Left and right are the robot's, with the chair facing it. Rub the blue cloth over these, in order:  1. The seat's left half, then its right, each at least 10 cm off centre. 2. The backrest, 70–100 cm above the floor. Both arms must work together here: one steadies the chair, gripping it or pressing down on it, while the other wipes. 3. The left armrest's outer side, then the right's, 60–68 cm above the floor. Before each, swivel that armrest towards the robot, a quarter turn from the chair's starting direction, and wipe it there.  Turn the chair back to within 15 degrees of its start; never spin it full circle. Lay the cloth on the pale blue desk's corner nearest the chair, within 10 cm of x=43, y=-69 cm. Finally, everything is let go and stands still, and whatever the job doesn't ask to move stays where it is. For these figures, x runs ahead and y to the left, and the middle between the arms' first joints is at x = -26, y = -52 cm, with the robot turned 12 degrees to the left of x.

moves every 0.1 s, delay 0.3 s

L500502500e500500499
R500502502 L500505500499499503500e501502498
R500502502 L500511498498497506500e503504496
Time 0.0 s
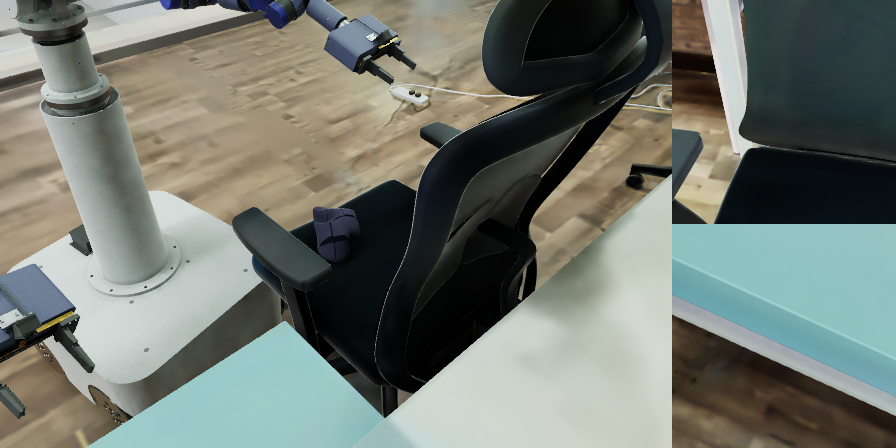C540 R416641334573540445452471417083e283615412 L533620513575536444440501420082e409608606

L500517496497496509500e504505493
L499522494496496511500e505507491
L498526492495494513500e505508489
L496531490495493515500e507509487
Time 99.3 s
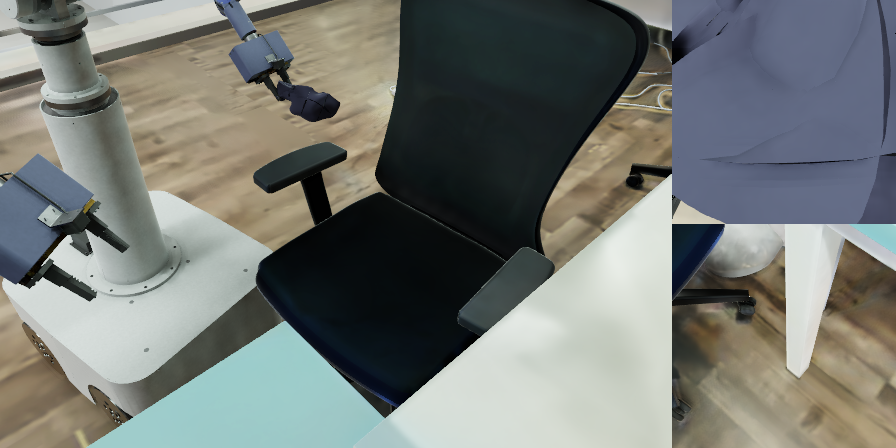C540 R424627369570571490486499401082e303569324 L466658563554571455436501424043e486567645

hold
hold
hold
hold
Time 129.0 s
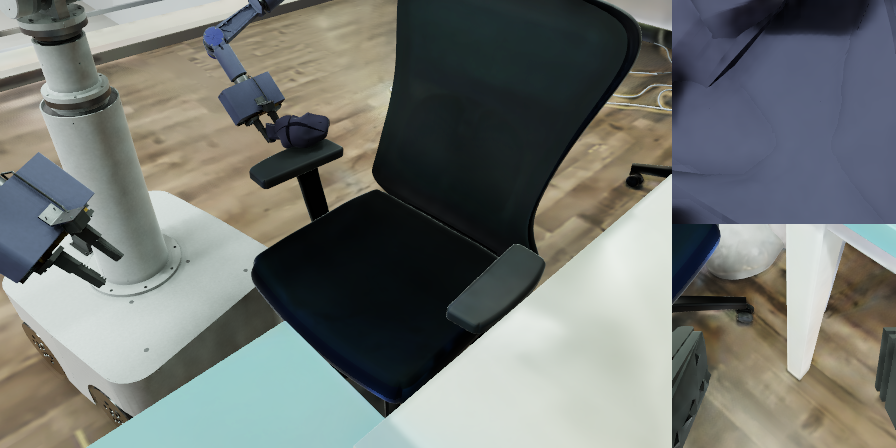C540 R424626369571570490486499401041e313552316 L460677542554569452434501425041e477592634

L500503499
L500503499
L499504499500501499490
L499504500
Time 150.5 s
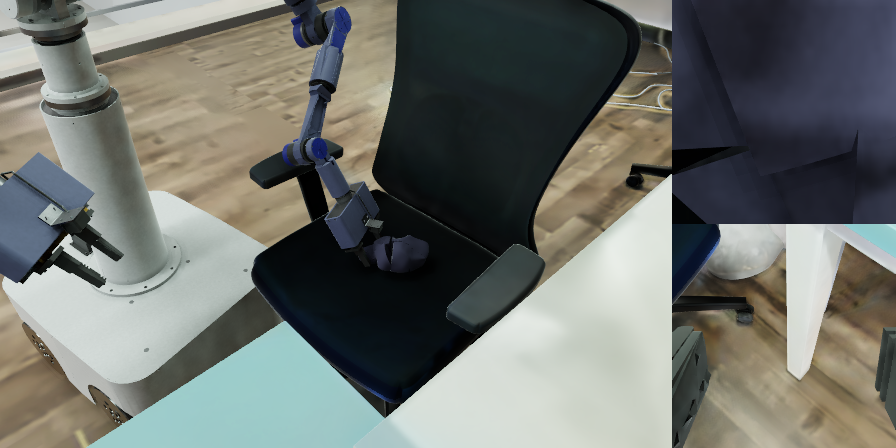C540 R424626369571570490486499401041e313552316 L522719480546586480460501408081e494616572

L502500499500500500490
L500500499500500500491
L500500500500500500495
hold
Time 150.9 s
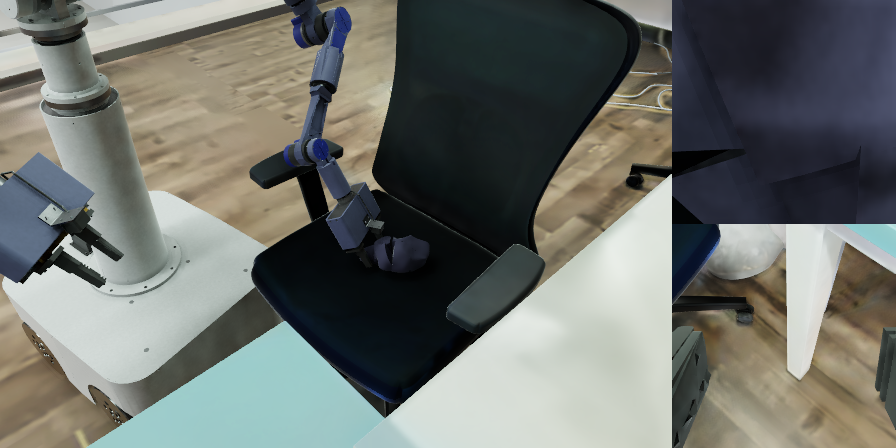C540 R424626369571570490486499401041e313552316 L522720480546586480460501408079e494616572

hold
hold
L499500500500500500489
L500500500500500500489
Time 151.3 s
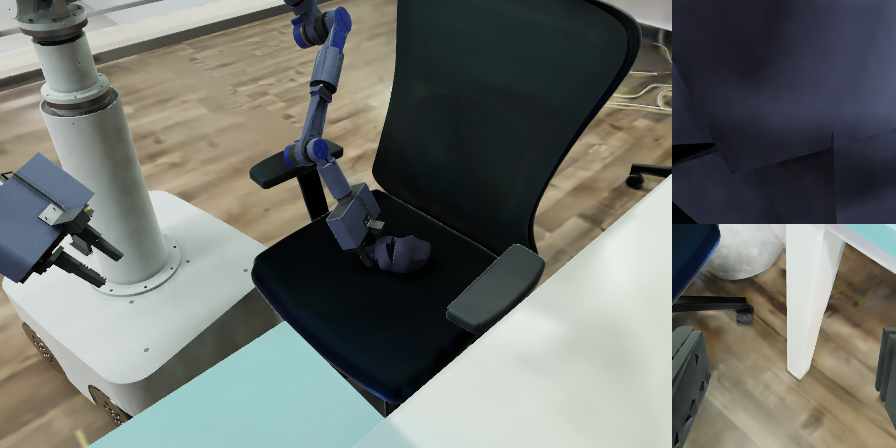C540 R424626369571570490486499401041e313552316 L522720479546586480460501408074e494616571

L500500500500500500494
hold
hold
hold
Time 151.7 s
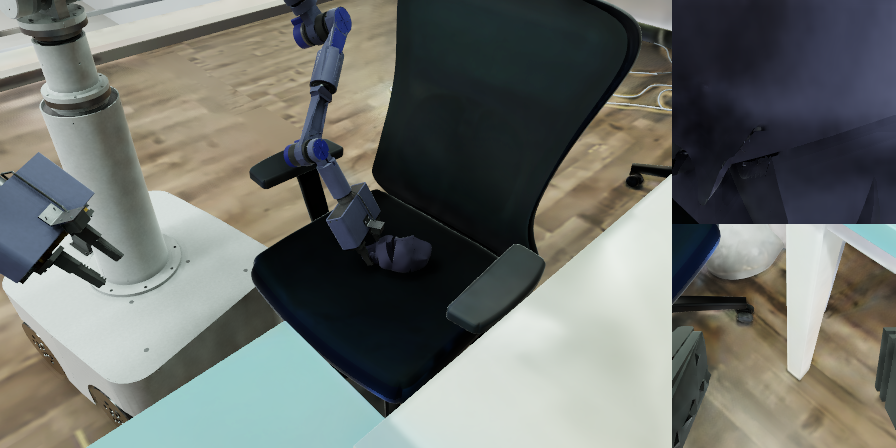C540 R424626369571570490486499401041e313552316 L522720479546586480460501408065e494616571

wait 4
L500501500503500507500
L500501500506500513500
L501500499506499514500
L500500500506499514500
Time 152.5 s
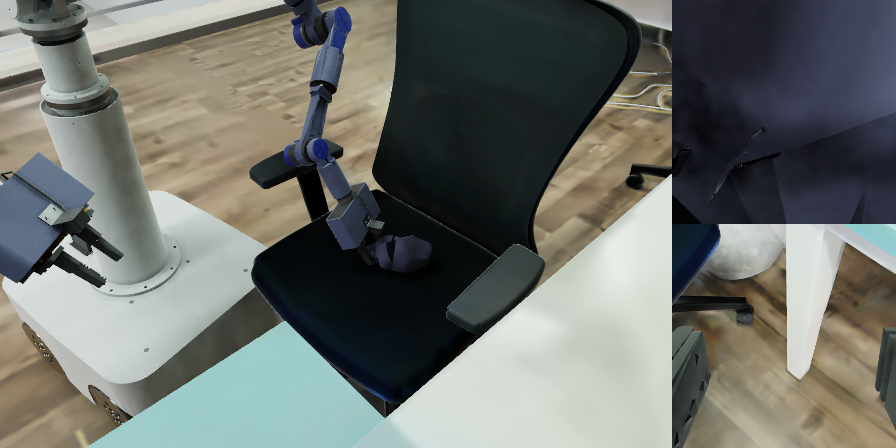C540 R424626369571570490486499401041e313552316 L522720480544588482460501408064e495615571

L501499499503500508493
L502498498500500502493
hold
hold
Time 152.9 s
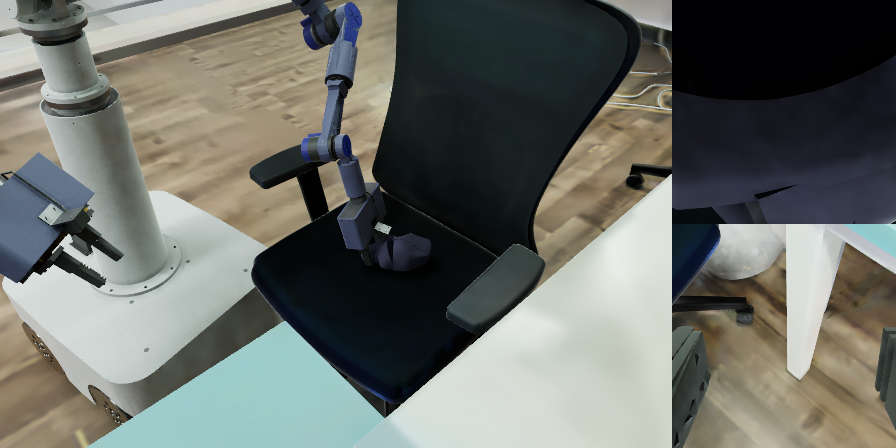C540 R424626369571570490486499401041e313552316 L523720479526596489460500408060e501612567

hold
hold
L499500500501500500492
L500500500500500500492
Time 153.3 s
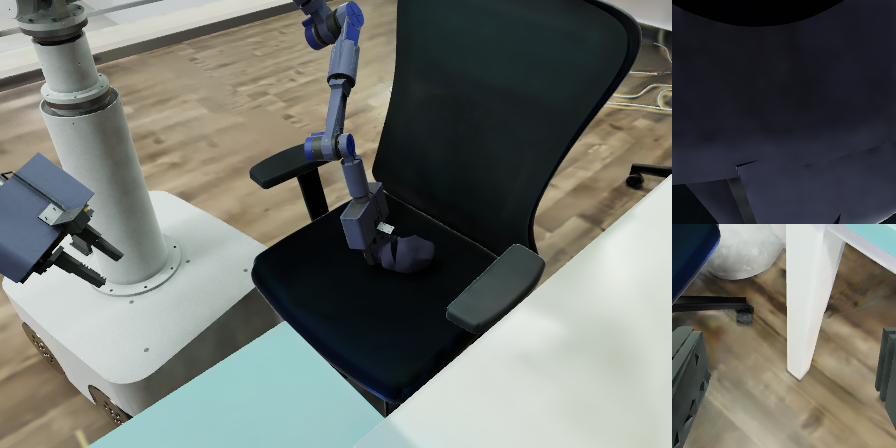C540 R424626369571570490486499401041e313552316 L522720479526596489460500408058e501612566

L500500500500500500495
hold
hold
hold
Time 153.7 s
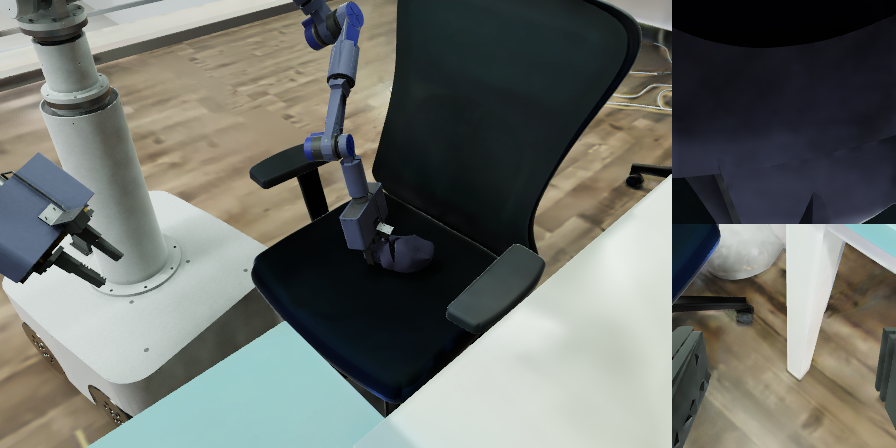C540 R424626369571570490486499401041e313552316 L522720479525596489460500408052e501612566

L500500500500500500493
L500500500500500500493
hold
hold
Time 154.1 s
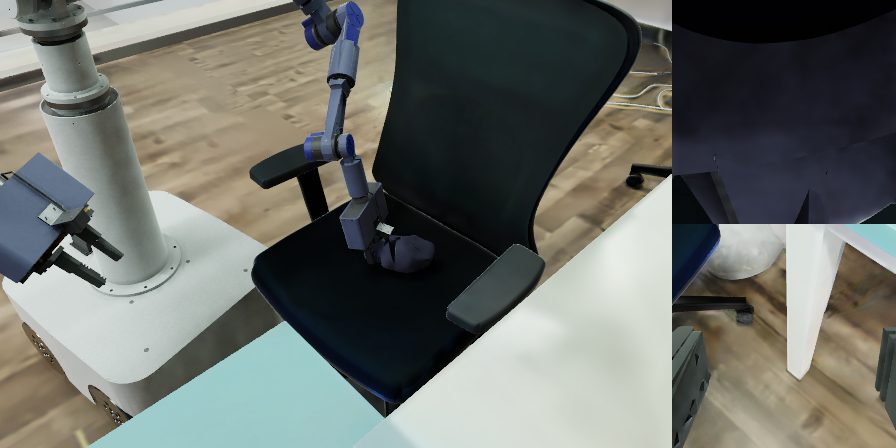C540 R424626369571570490486499401041e313552316 L522720479525596489460500408050e501612566

hold
hold
hold
hold
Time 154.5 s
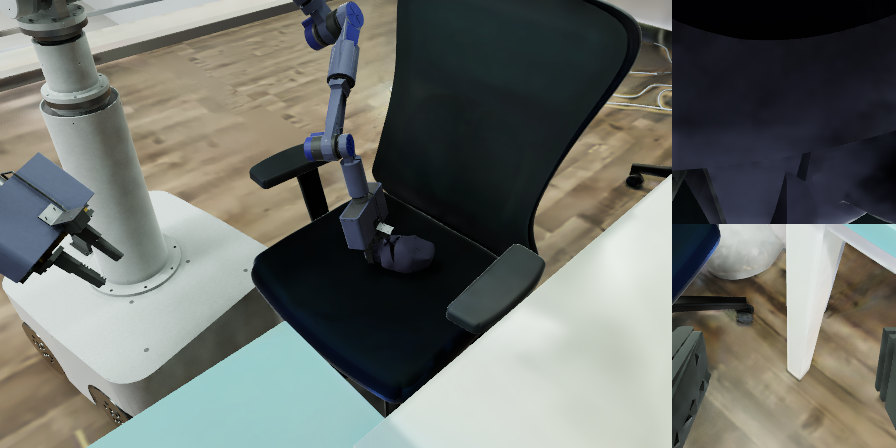C540 R424626369571570490486499401041e313552316 L522720479525596489460500408046e501612566

hold
hold
L500500500500500500493
L500500500500500500493
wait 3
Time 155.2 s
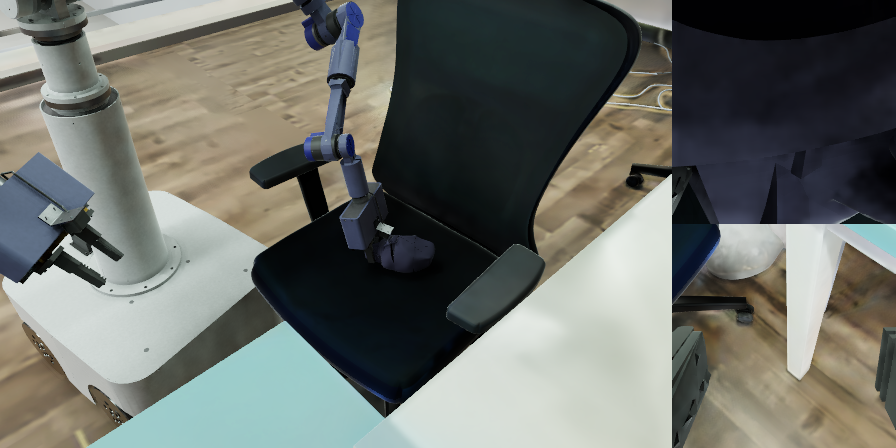C540 R424626369571570490486499401041e313552316 L522720479525596489460500408042e501612566

hold
L500500500500500500492
L500501500500500500492
L499501500500500500494
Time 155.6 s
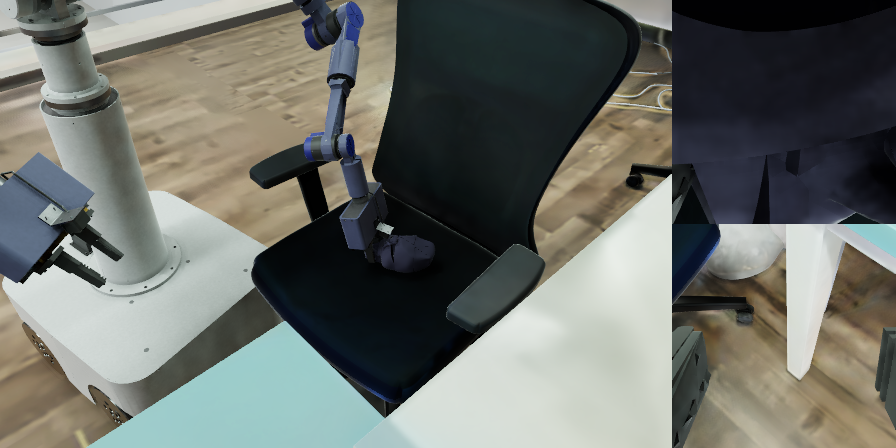C540 R424626369571570490486499401041e313552316 L522720479525596489460500408041e501612566

L500500500500500500494
L500500500500500500494
L500500500500499500488
hold
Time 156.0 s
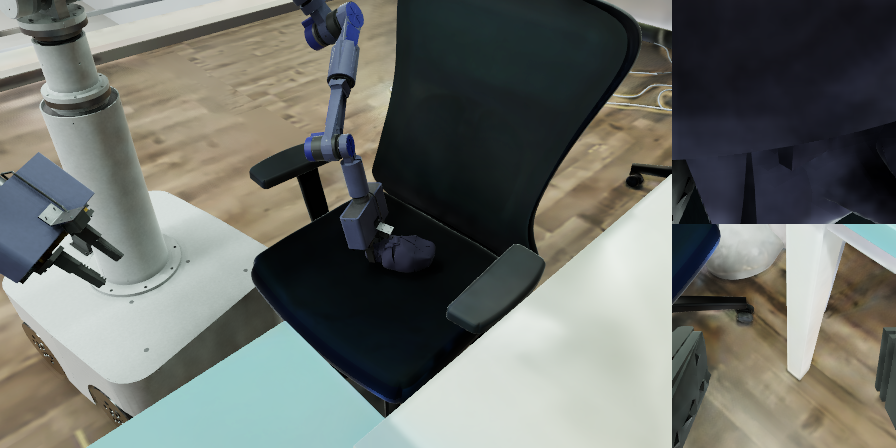C540 R424626369571570490486499401041e313552316 L522720479525596489460500408039e501612566

hold
hold
hold
hold
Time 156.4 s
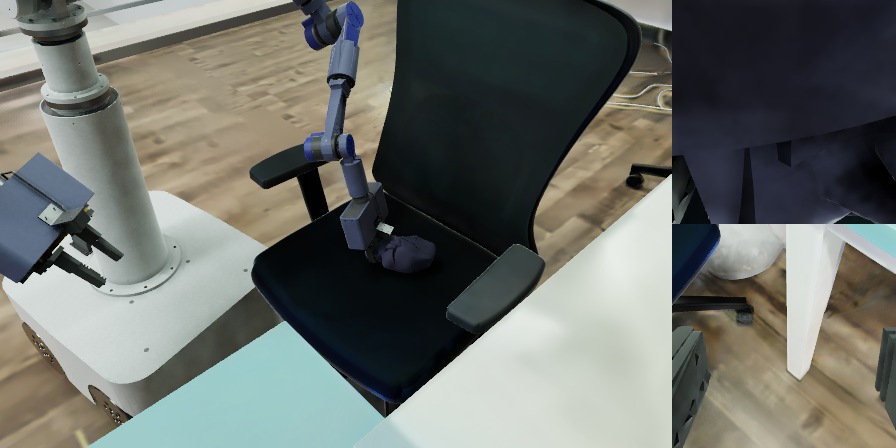C540 R424626369571570490486499401041e313552316 L522720479526596489460501408039e501612566

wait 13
L500494500
L500488500
L495474503499504497490
L489462506497507494490
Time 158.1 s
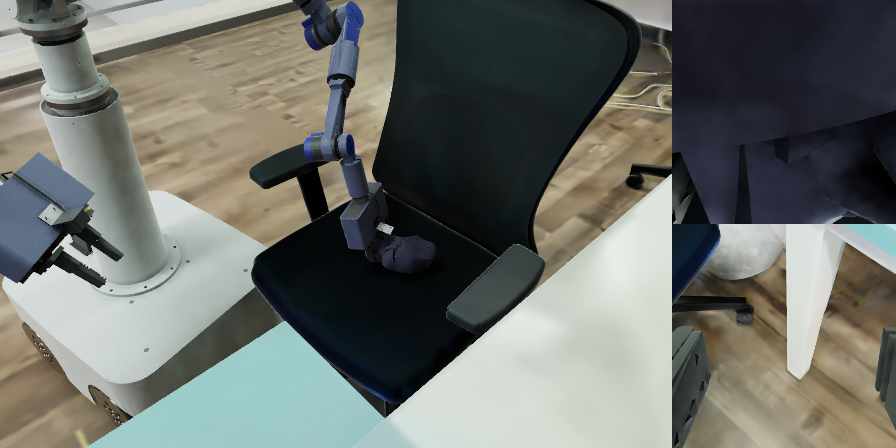C540 R424626369571570490486499401041e313552316 L522719479526596490460501408039e502611568

L487459508496508494490
L486459508497508495490
L486458510497507495490
L484457510497506495490
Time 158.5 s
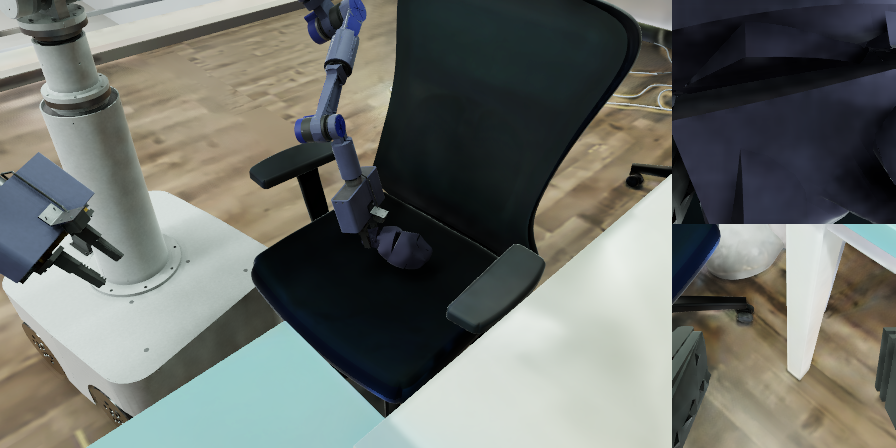C540 R424626369571570490486499401041e313552316 L519707480530594485454500411038e503610574

L484457511497505495490
L484457511497506495490
L484457511497506496490
L484457511497505496490
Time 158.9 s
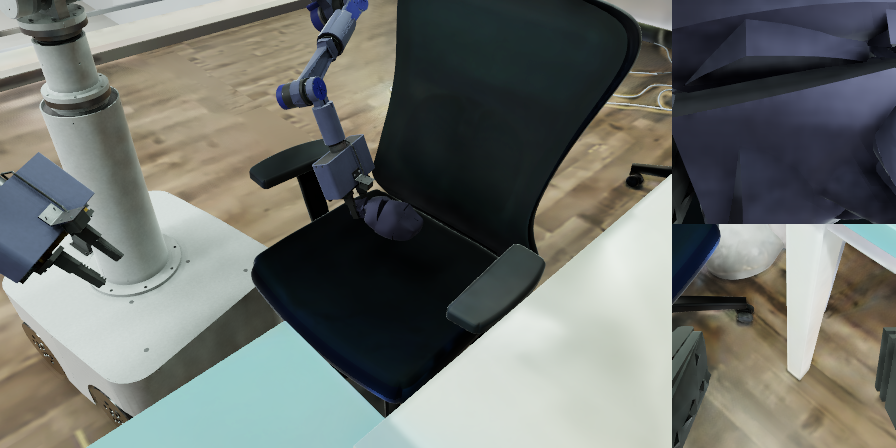C540 R424626369571570490486499401041e313552316 L512688484535591477445500416038e505607585

L483458511497505495490
L483457510496506495490
L490475506498503498490
L498496502
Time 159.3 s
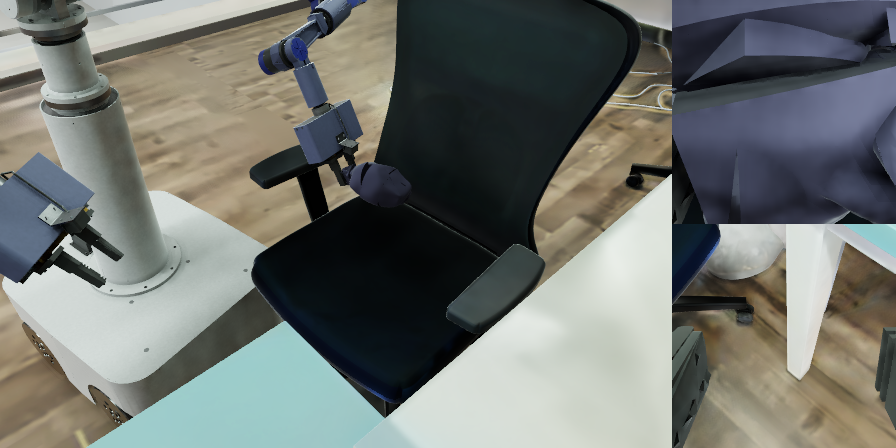C540 R424626369571570490486499401041e313552316 L504666489540586469438500422038e505604594

hold
hold
hold
hold
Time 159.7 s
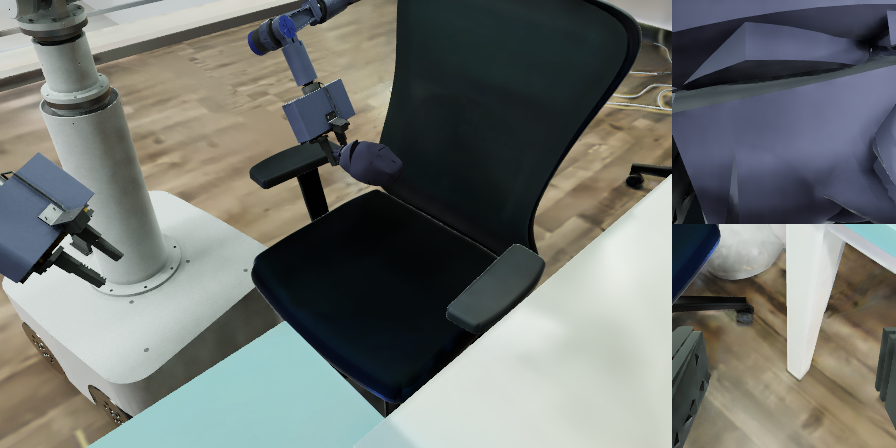C540 R424626369571570490486499401041e313552316 L501660490541585466435500424038e504603597

L500499499e500500501
L497499494498502501490e497502502
L493500488496503502490e493504503
L489499484494503503490e489507502
L487498479492503504490e485509503
L485497475491504504490e481511504
L484495473490505504490e477513504
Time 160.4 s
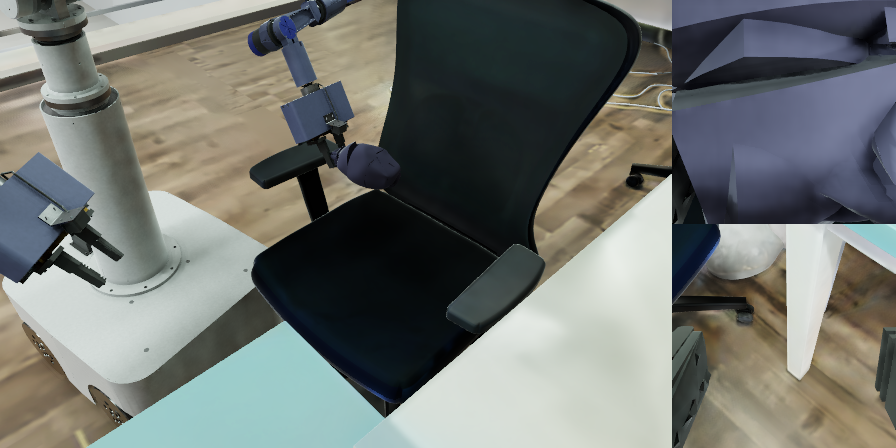C540 R424626369571570490486499401041e313552316 L499660487538584462433496426038e502605597

L483493471488505505490e473513506
L484491471487504504490e469513507
L486489472486504503490e465513509
L489488475485504503490e461512511
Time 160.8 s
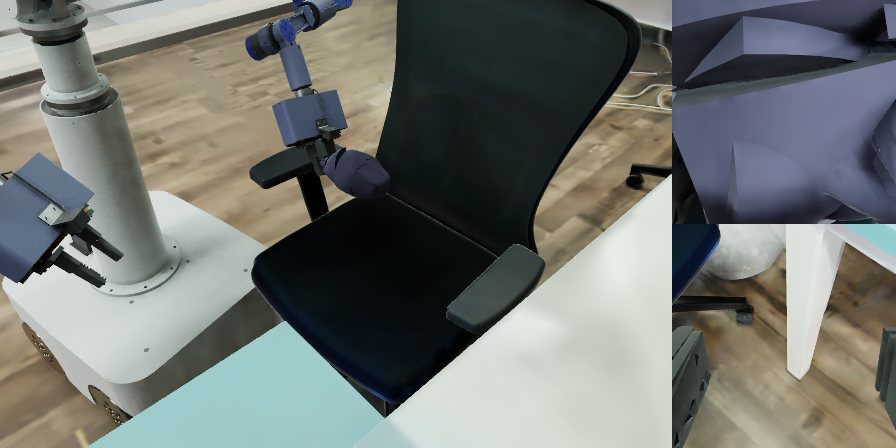C540 R424626369571570490486499401041e313552316 L492657474529578445428479433038e492610599

L494487479485503502490e457510512
L497487485485502501490e454508512
L501488490485500499490e451506513
L504491498486499498490e449503513
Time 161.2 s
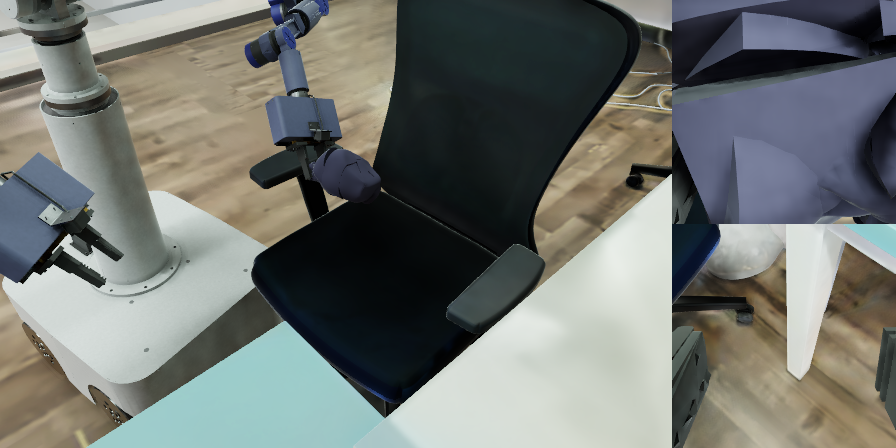C540 R424626369571570490486499401041e313552316 L489652463523566429426465443037e478614603

L507494506488498497490e446499514
L509498514489497495490e444495514
L509502522490497494490e443490514
L507507531492496493490e442486514
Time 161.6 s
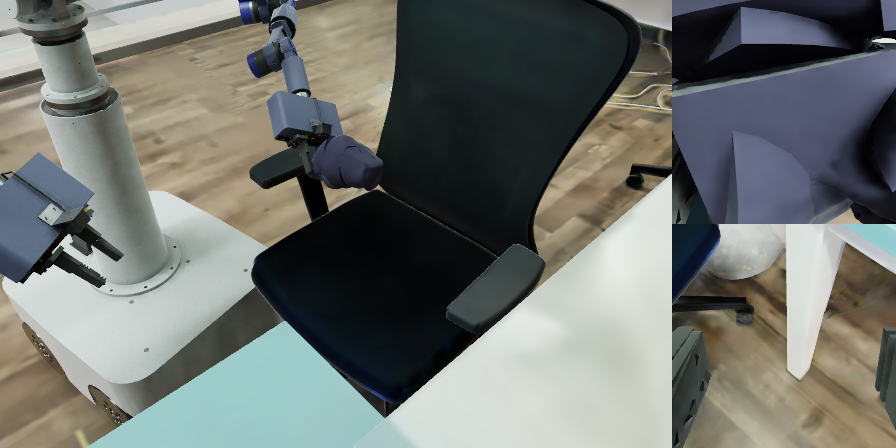C540 R424626369571570490486499401041e313552316 L491646460526546415424455453037e454616609

L505510540494495493490e443481514
L500513546496496492490e443477512
L497515552498495491490e445473510
L491516557500495492490e445470508
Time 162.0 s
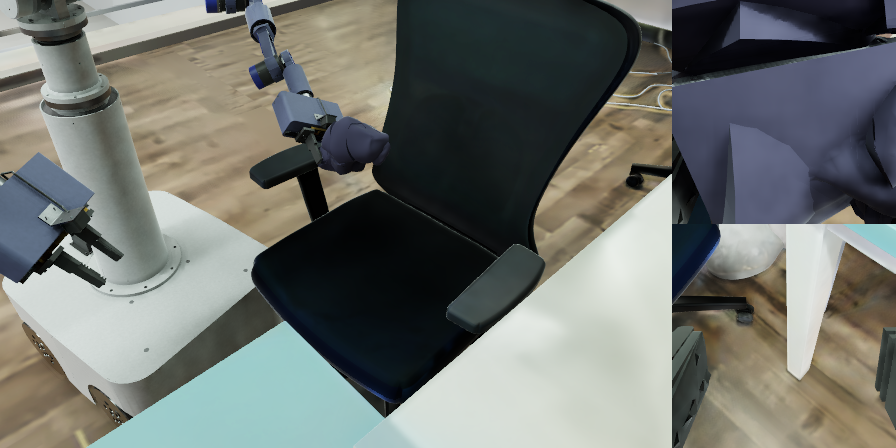C540 R424626369571570490486499401041e313552316 L495647471533532411421458455036e433612613

L484517559502497491490e449467507
L479515561503497491490e453464505
L474513563504497492490e455462503
L470511563505498493490e459461501
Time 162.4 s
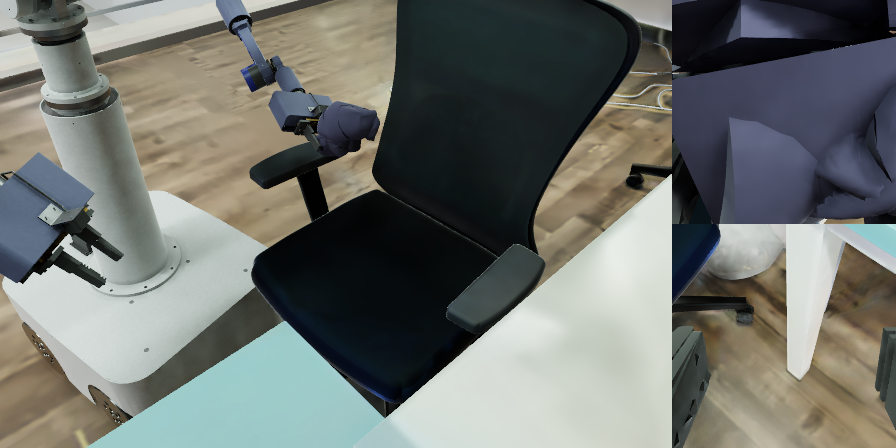C540 R424626369571570490486499401041e313552316 L491654496544524413418471451036e407598618

L467507561505499494490e464461500
L465504557505499494490e468462498
L464501553506500495490e471463497
L465498549505500496490e475465496
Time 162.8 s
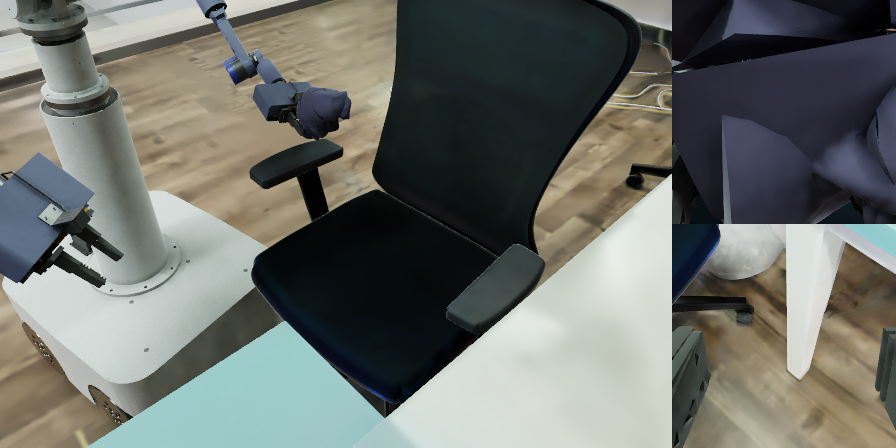C540 R424626369571570490486499401041e313552316 L481658520549523416417483447035e391584618

L466496543505500496490e479468495
L469494537505500497490e482471495
L474494531504501498490e486476495
L479495525503501499490e490482496
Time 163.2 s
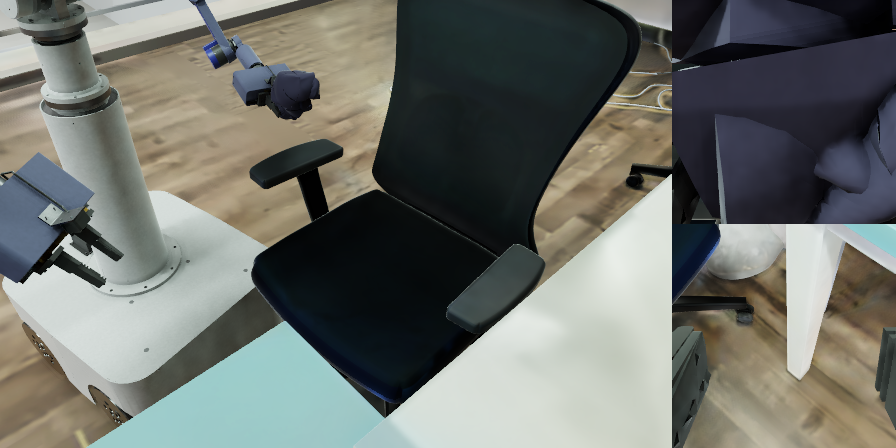C540 R424626369571570490486499401041e313552316 L464657544551526418416495446035e379568617

L485496517e493486497
L491497510501500499490e496492498
L497499504e498496499
hold
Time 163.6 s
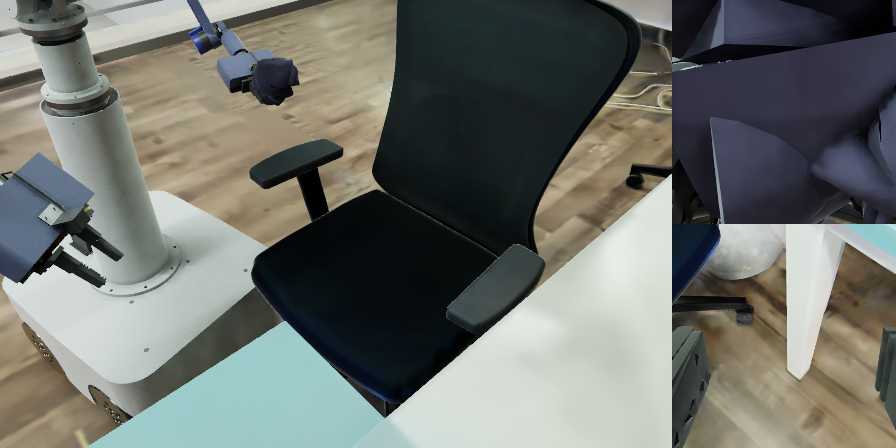C540 R424626369571570490486499401041e313552316 L455655553550529418415499447035e374560615

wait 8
L500506499
L501512499
L501513499
L501513499
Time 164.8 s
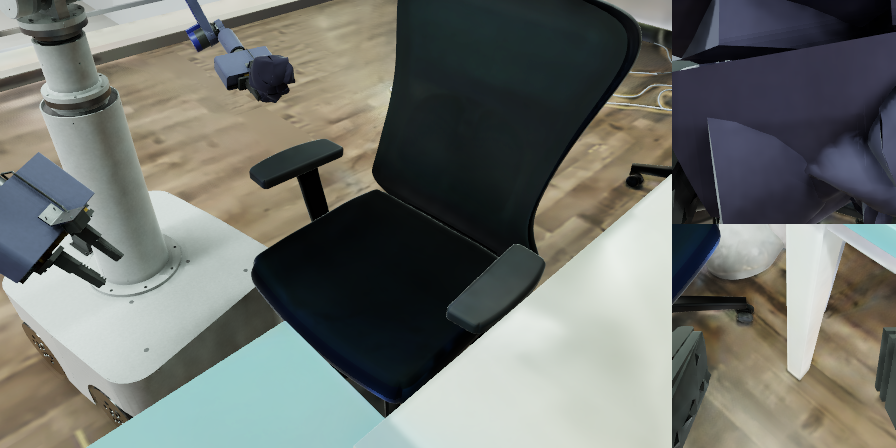C540 R424626369571570490486499401041e313552316 L453655555550529419415500447035e374559615

L502514499
L501513498
L501512498
L502513499
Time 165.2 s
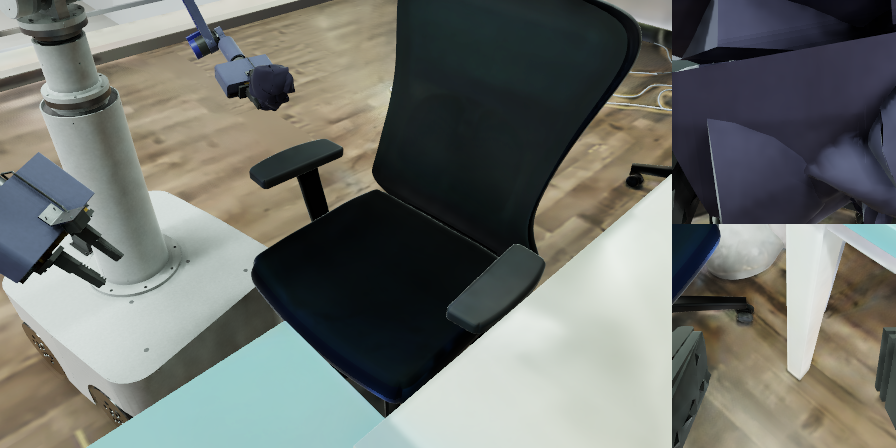C540 R424626369571570490486499401041e313552316 L453661555550529419415500447035e375564614

L502513499
L502513499
L501513499
L501512498
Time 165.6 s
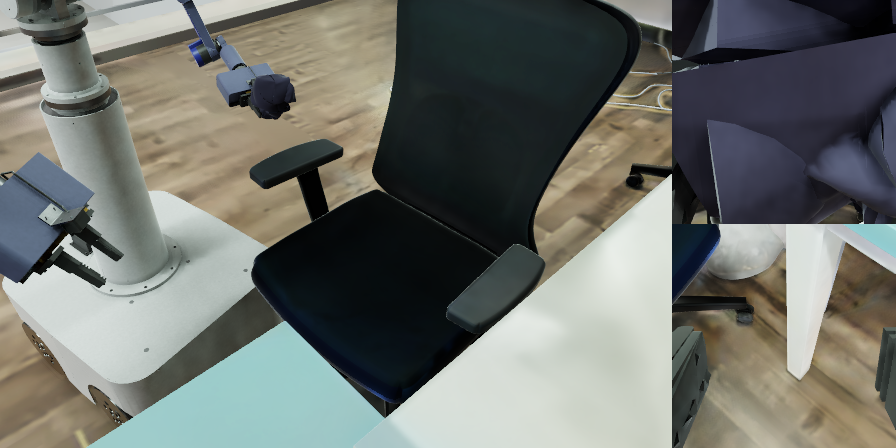C540 R424626369571570490486499401041e313552316 L454667554550529419415500447035e377569614

L502513498
L502514499
L501513499
L501513499
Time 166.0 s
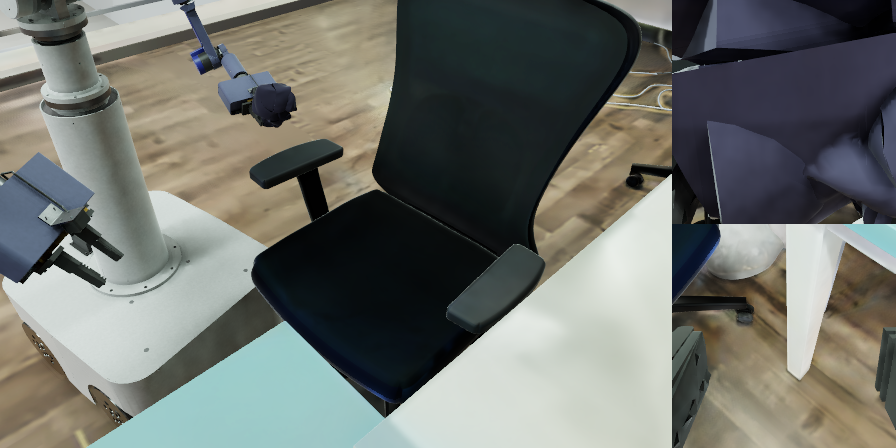C540 R424626369571570490486499401041e313552316 L454673554550529419415500447035e379574613

L501513499
L502512498
L502507499
L503505498
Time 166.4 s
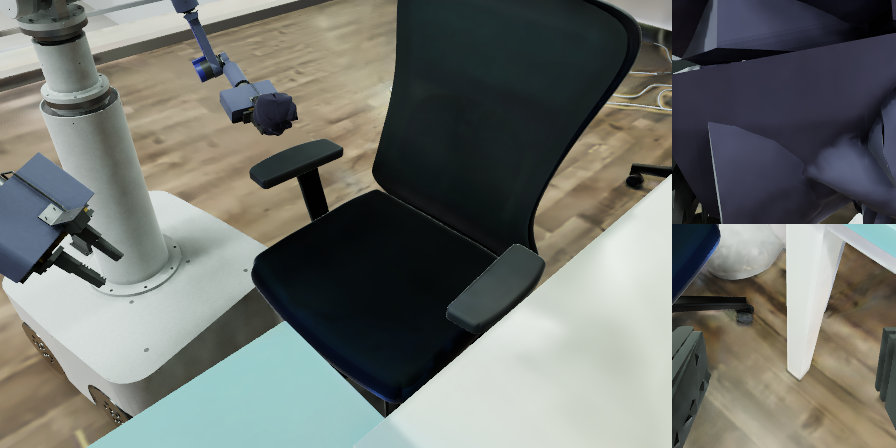C540 R424626369571570490486499401041e313552316 L454679553550529419415500447035e381578612

L504507496
L504507496
L504506496
L503506497
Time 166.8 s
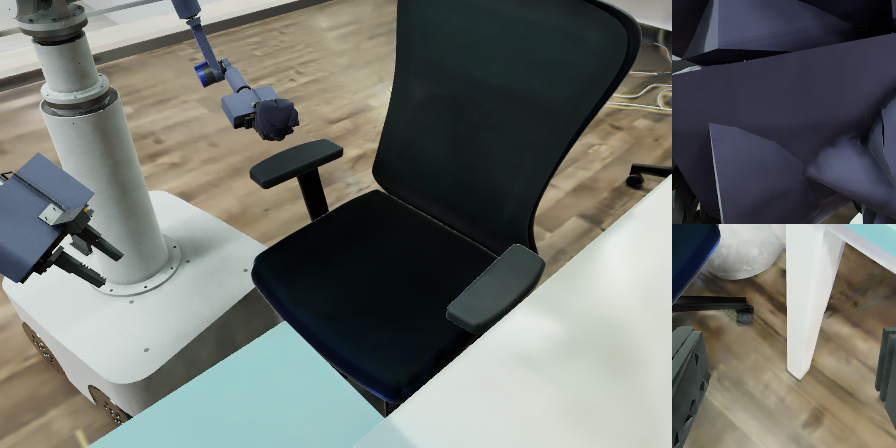C540 R424626369571570490486499401041e313552316 L455682552550529419415500447035e383582611

L503506497
L503505497
L502504498
L502503498
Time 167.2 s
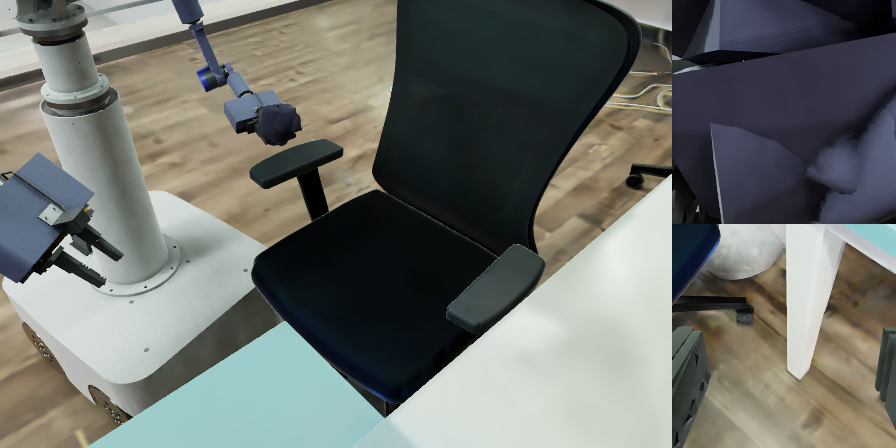C540 R424626369571570490486499401041e313552316 L457685551550529419415500447035e384585610

L502503498
L502503498
L502503498
L502503498
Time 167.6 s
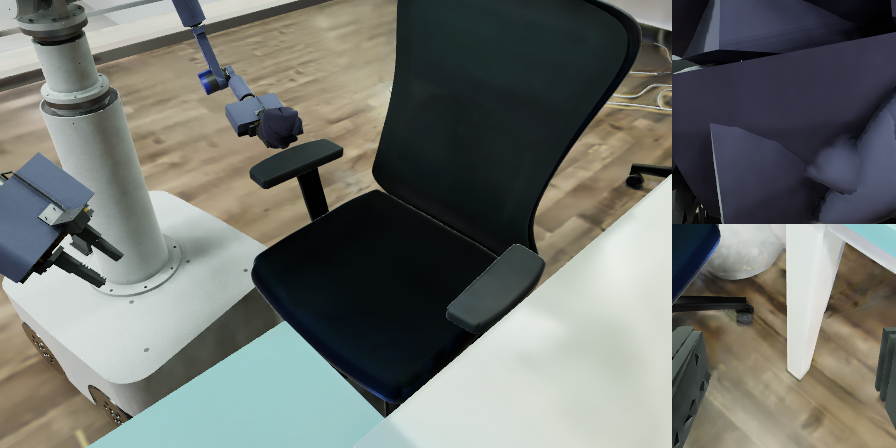C540 R424626369571570490486499401041e313552316 L458686550551529419415500447035e385586610

L501503499
L501503499
L502502498
L502502498
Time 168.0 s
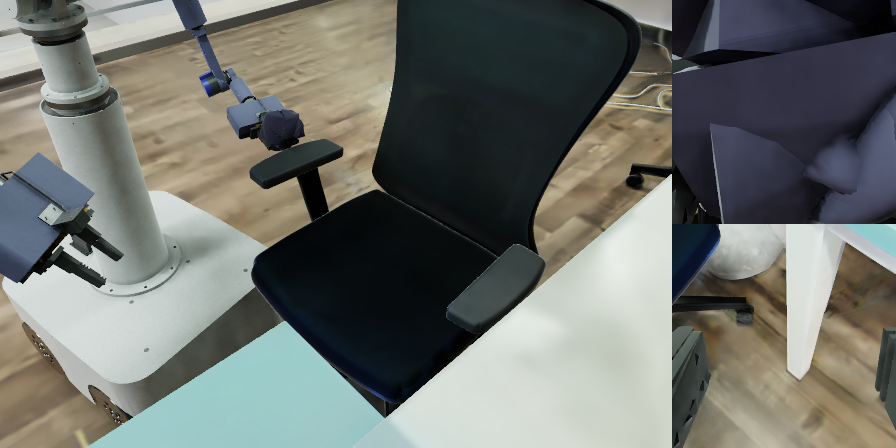C540 R424626369571570490486499401041e313552316 L458688550551529419415500447035e386588609

L501503499
L502503499
L502502498
L501502498
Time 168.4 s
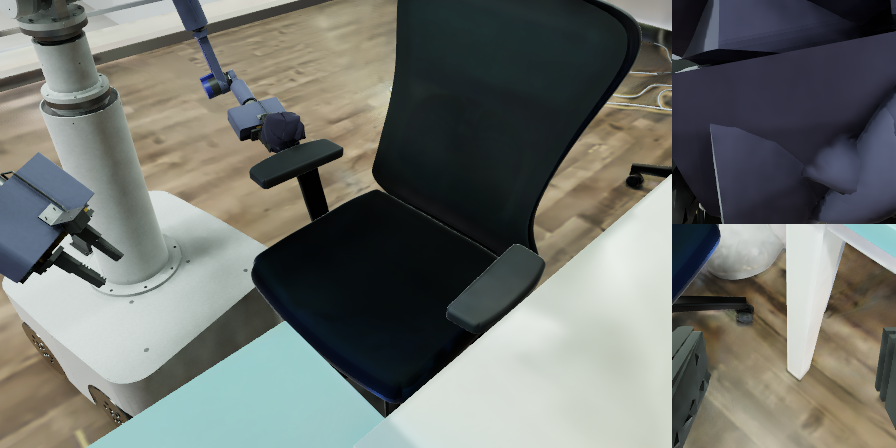C540 R424626369571570490486499401041e313552316 L459689549551529419415500447035e387589609

hold
hold
hold
hold
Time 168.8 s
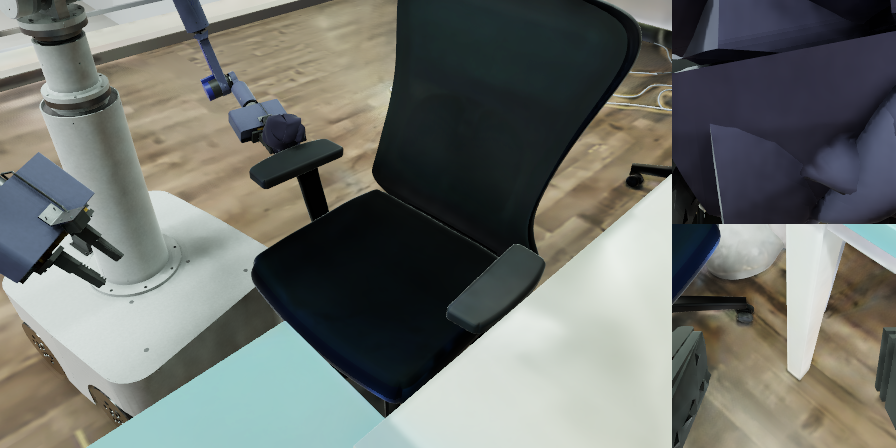C540 R424626369571570490486499401041e313552316 L459690549551529419415500447035e387590609

hold
L501500499
L503500498
L503500497
L502500497
L502500498
L502500498
L502500498
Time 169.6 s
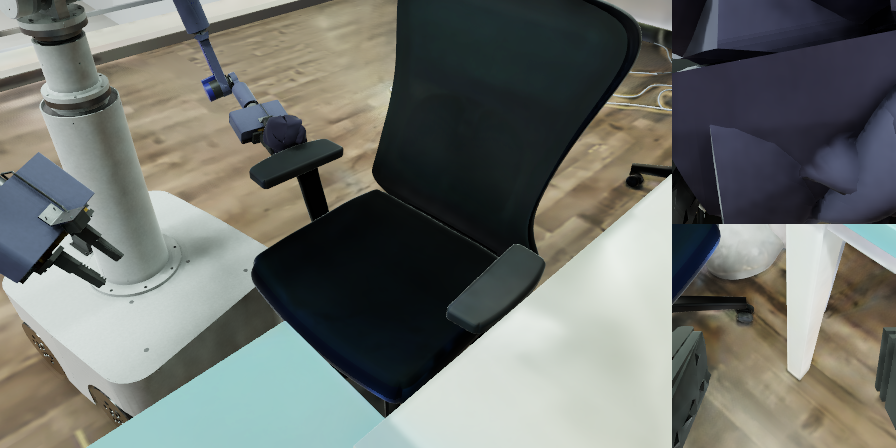C540 R424626369571570490486499401041e313552316 L460690548550529419415500447034e388590609

L503500497
L503500497
L502500497
L502500498
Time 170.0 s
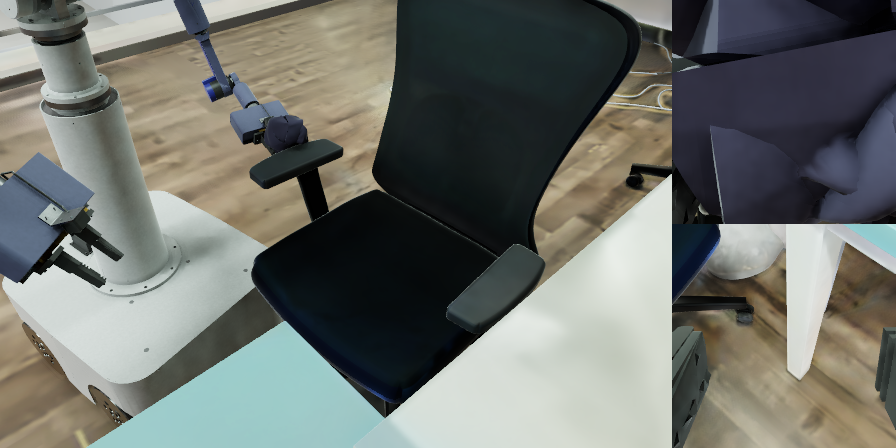C540 R424626369571570490486499401041e313552316 L461690547551529419415500447034e388590608

L502500498
L502500498
L503500498
L503500497
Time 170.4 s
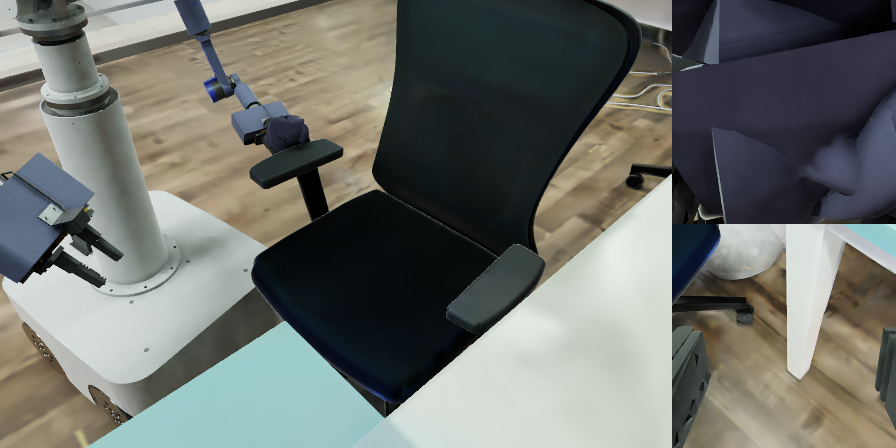C540 R424626369571570490486499401041e313552316 L462690546551529419415500447034e388591608

L502500497
L502500497
L502500498
L502500498
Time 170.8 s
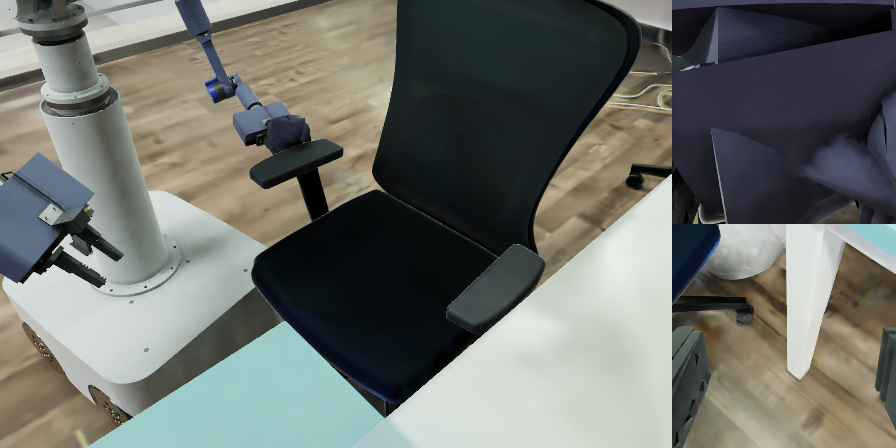C540 R424626369571570490486499401041e313552316 L463690545551529419415500447034e388591608

L503500497
L503500497
L502500498
L502500498
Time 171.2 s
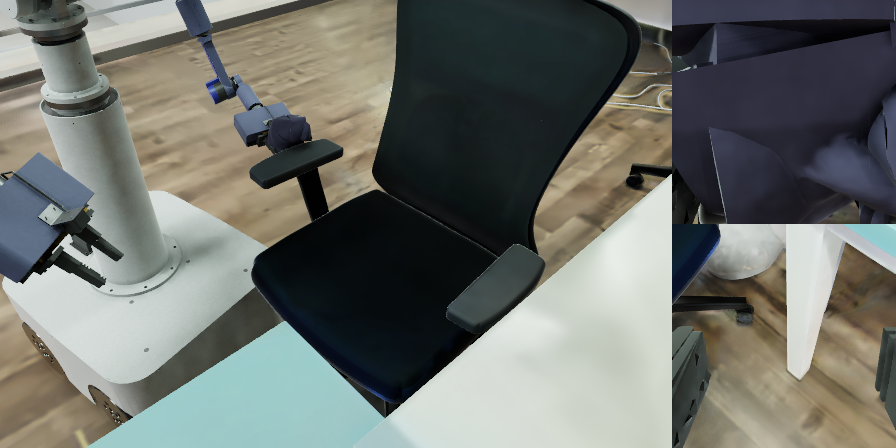C540 R424626369571570490486499401041e313552316 L464690545551529419415500447034e389591608

L503500497
L503500497
L502500497
L502500497
